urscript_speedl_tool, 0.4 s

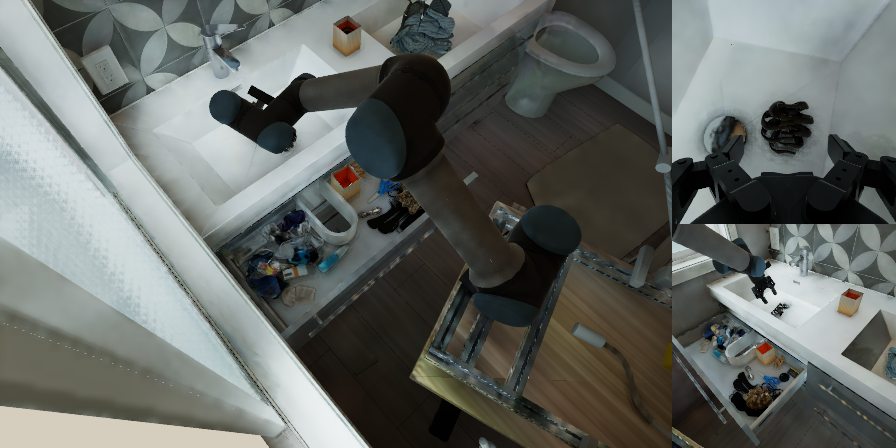R -156 1009 817, 30 85 44, 83 0 -56, 85. Camera 983, 2 89 45, 100 -2 0

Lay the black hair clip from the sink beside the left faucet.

speedl(in_tool([0.000, 0.000, 0.049, 0.00, 0.00, 0.00]), a=5)
rq_move(0)
